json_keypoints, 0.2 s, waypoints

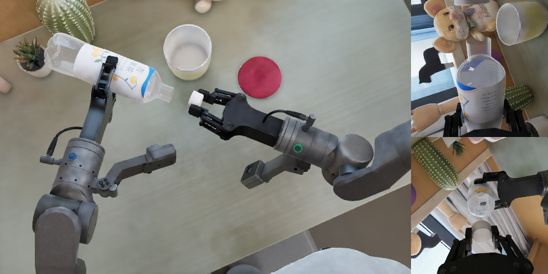R 367 -35 208, 71 70 0, -61 62 50, 30. L 468 79 209, 78 -53 -34, -25 25 -94, 59. Camera 173 40 1038, 16 -7 -98, -40 -92 0
{"right": {"points": [281.7, -118.8, 208.1, 382.2, -49.8, 195.6, 352.0, -19.2, 220.5]}, "left": {"points": [374.9, 142.5, 250.8, 458.3, 88.9, 172.6, 477.8, 69.6, 246.3]}}

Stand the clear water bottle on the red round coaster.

{"right": {"points": [285.3, -113.6, 207.3, 376.8, -35.5, 202.2, 364.7, -23.2, 212.2]}, "left": {"points": [374.7, 142.1, 250.9, 463.1, 83.6, 191.3, 472.8, 74.0, 227.7]}}
